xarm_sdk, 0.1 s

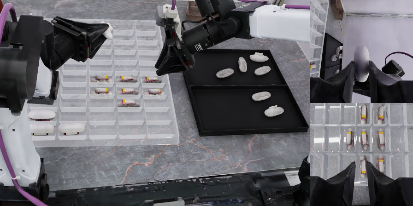R 318 15 122, 0 82 -57, 100 0 1, 21. L 382 157 175, 82 -57 -3, 4 0 100, 22. Camera -266 190 713, 61 -20 -77, -12 -98 16
right.set_servo_cartesian([318.0, 14.7, 122.5, 179.1, -55.0, 90.8])
right.set_gripper_position(201)
left.set_servo_cartesian([382.1, 156.6, 174.8, 91.8, 1.0, 55.6])
left.set_gripper_position(216)

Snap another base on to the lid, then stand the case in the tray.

right.set_servo_cartesian([327.2, 14.5, 101.2, 177.6, -41.6, 91.4])
right.set_gripper_position(191)
left.set_servo_cartesian([381.7, 160.6, 179.9, 91.1, 0.9, 56.2])
left.set_gripper_position(0)
